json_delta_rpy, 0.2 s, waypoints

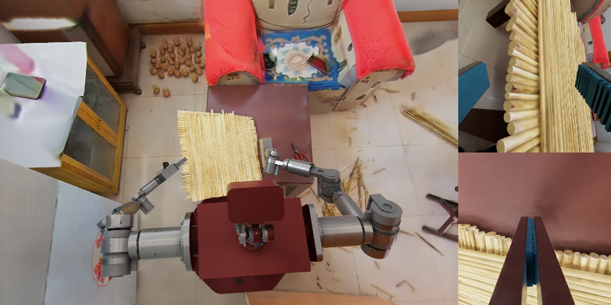R 444 -144 30, 34 4 -94, -94 -6 -34, 0. L 417 294 32, 66 -61 -45, 4 -56 83, 74. Camera -20 50 1416, 33 -1 -95, -6 -100 -1

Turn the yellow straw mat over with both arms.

{"right": {"position": {"x": -0.6, "y": 3.8, "z": -7.9}, "rotation": {"roll": -0.1, "pitch": -0.1, "yaw": -0.1}}, "left": {"position": {"x": 1.8, "y": -11.2, "z": -5.2}, "rotation": {"roll": 0.1, "pitch": -0.2, "yaw": -0.2}}}
